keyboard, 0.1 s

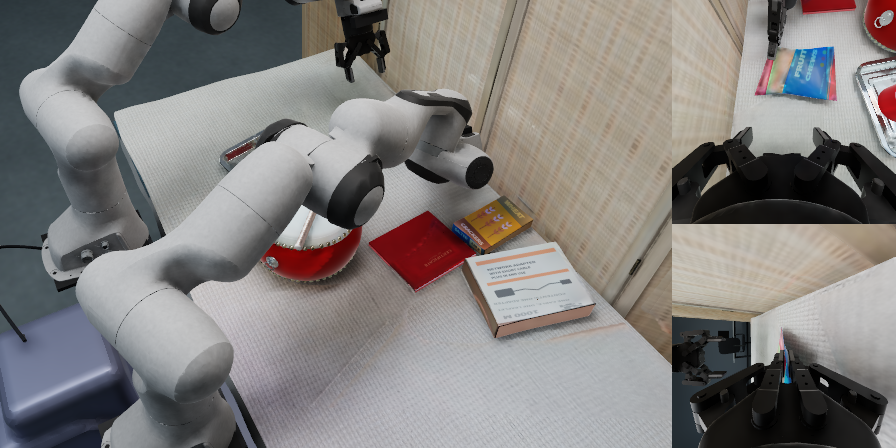R 214 959 1170, -26 46 85, 23 89 -41, 6. L 88 874 1334, 21 91 -36, -87 1 -49, 85. Camera 1006, 1 73 68, 100 -1 0

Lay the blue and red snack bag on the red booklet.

R> r6 x6
